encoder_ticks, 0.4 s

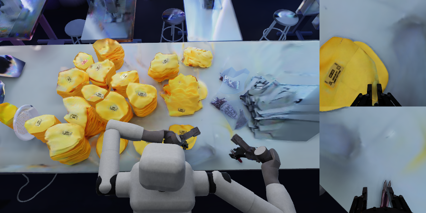R joints 91 123 -114 -112 28 19 52, 226 -464 66, 31 29 -90, 69 -73 1, 40. L joints -76 5 104 -101 -109 40 42, 296 -168 49, 19 -43 -88, -92 -39 -1, 9. Camera -110 5 1309, 48 0 -88, -1 -100 -1
3082,3452,756,773,2372,2262,2635,40,1183,2102,3235,905,805,2505,2530,9

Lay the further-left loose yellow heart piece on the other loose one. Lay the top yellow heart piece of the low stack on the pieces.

2978,3475,798,801,2474,2253,2557,40,1234,2082,3241,910,825,2495,2559,0
